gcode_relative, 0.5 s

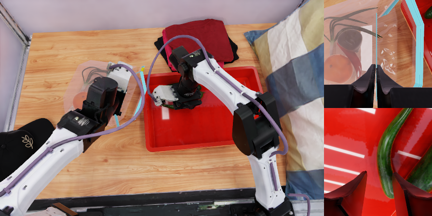R 391 -100 43, -10 17 -98, 95 29 -5, 38. L 368 147 166, 79 -15 -59, -34 -92 -21, 1. Camera 11 17 866, 40 -2 -92, -5 -100 0

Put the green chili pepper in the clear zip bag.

T1 G91 G1 X-0.5 Y-0.2 Z-13.8 A0.0 B0.2 C-0.3 S37.4
T2 G91 G1 X0.0 Y0.0 Z0.0 A0.0 B0.0 C0.0 S0.0
